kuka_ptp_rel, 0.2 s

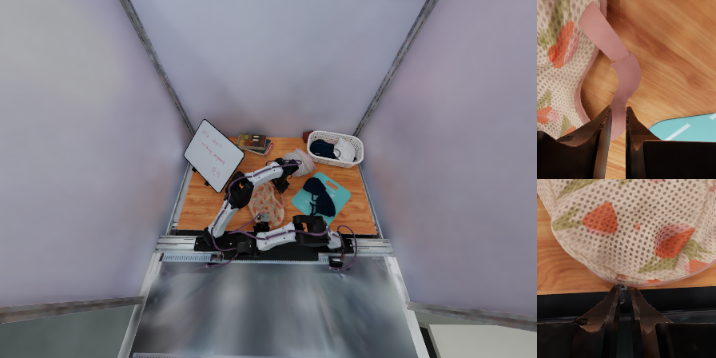R joints 96 122 80 -58 48 104, 70 55 24, 75 -5 -66, -6 -100 0, 11. L joints -49 134 115 -70 -10 -81, 293 -41 48, 14 11 -99, 54 -84 -2, 9. Camera -172 14 967, 51 2 -86, 2 -100 -1

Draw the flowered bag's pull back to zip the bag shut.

R: PTP_REL {A1 -0.11, A2 -0.12, A3 -0.03, A4 0.35, A5 0.18, A6 0.03}
R: GRIP(0.0)
L: GRIP(0.0)
